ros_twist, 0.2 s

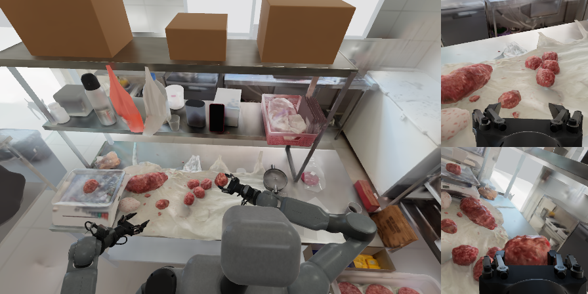R 519 60 236, 59 74 -33, 79 -42 45, 62. L 302 439 192, 76 -33 -56, -40 -92 -1, 83. Camera -116 35 1145, 70 2 -72, 5 -100 1

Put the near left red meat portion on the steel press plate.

right_twist: {linear: {x: 0.023, y: -0.075, z: -0.065}, angular: {x: 0.19, y: 0.19, z: -0.08}}
right_gripper: {position: 0.050}
left_twist: {linear: {x: 0.000, y: 0.000, z: 0.000}, angular: {x: 0.00, y: 0.00, z: 0.00}}
left_gripper: {position: 0.084}
